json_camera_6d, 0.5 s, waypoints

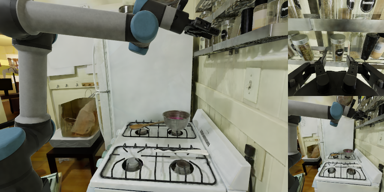R 255 -235 536, 95 32 4, -3 21 -98, 53. Camera 429, -4 -98 -21
{"arm": {"position": [0.255, -0.235, 0.536], "rotation": [0.322, -0.923, -0.209, -0.031, 0.210, -0.977], "gripper": 0.053}}

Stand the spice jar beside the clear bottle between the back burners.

{"arm": {"position": [0.258, -0.241, 0.532], "rotation": [0.302, -0.931, -0.207, -0.031, 0.207, -0.978], "gripper": 0.053}}
